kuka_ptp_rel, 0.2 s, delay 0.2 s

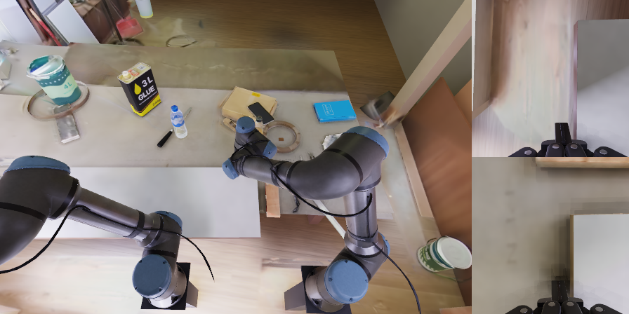R joints -47 -120 -101 -47 91 132, 539 21 21, 0 0 -100, -100 -2 0, 0. L joints -2 -124 -94 -54 91 -3, 145 941 21, 0 0 -100, 100 3 0, 0. Camera -119 47 1057, 56 0 -83, 2 -100 1

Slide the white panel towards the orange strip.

R: PTP_REL {A1 -0.04, A2 0.75, A3 0.56, A4 -1.31, A5 0.00, A6 -0.04}
L: PTP_REL {A1 0.07, A2 0.81, A3 0.36, A4 -1.21, A5 0.00, A6 0.07}
